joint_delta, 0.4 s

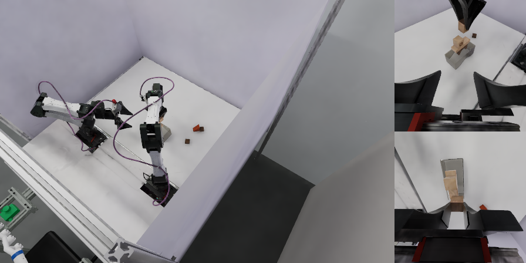R joints 39 107 99 -69 -14 -46, 288 -54 170, 3 33 -94, 100 -6 1, 30. L joints -55 36 14 6 -7 -2, 180 89 156, 65 -71 -26, -73 -68 1, 90. Camera -210 -711 1301, 42 31 -85, 59 -81 0

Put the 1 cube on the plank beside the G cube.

R509487426539487472494 L500500500500500500501
